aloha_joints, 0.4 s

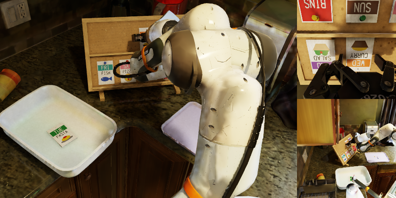R joints 2 26 3 -112 -10 195 5, 792 108 185, 81 15 -57, -19 98 0, 75. Camera -255 192 837, 73 -8 -68, -4 -100 8
[0.043, 0.458, 0.058, -1.954, -0.182, 3.401, 0.094, 0.91]

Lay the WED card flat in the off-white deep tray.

[0.048, 0.457, 0.054, -1.953, -0.180, 3.394, 0.092, 0.78]
